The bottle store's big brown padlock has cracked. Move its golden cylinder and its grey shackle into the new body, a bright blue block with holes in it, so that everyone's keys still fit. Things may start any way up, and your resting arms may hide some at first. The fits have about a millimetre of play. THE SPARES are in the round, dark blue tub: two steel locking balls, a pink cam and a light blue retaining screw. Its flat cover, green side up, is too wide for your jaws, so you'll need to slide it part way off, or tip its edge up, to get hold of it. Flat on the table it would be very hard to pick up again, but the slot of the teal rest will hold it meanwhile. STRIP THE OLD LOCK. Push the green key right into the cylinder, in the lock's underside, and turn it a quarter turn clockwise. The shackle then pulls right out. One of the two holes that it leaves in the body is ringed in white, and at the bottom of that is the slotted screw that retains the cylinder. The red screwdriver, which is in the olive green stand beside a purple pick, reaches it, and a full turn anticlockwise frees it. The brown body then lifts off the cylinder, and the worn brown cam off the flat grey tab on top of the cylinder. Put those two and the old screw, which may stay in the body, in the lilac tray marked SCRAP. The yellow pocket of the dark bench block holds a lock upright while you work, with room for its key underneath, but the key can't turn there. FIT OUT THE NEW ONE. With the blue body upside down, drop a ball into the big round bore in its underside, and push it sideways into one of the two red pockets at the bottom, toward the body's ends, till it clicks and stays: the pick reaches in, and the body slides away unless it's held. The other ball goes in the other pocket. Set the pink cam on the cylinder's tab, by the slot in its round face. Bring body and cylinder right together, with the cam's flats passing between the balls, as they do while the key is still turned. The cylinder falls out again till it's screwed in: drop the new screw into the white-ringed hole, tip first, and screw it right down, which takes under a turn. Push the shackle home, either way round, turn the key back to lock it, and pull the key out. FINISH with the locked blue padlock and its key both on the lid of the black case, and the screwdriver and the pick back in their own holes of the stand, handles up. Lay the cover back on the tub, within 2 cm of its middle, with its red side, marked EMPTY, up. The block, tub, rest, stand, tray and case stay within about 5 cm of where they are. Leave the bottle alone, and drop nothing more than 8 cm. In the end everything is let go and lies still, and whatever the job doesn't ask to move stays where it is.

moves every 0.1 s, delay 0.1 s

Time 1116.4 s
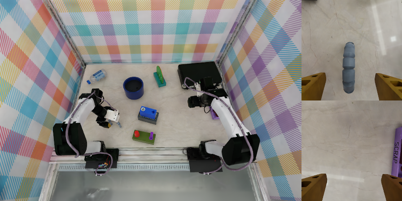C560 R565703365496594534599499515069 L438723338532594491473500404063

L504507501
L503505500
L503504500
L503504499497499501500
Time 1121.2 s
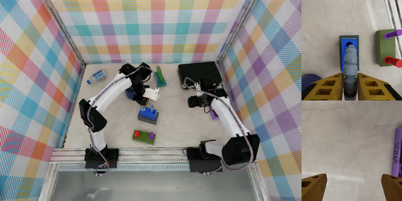C560 R565703365496594534599499515069 L493690352529594486469495405015

L505505503503499499490
L504502502503499499490
L503499502503500498490
L503498501
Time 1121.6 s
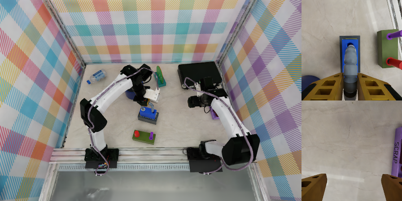C560 R565703365496594534599499515069 L494692352529595486469496405015

L502497500
L502497500
L501496500
L501495500
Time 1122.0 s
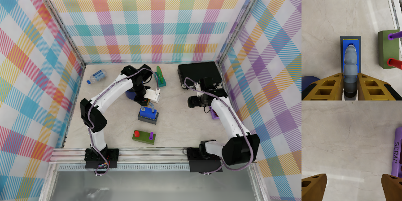C560 R565703365496594534599499515069 L494693352530594486469496405015

L500495500
L500495499
L499496499
L499498499
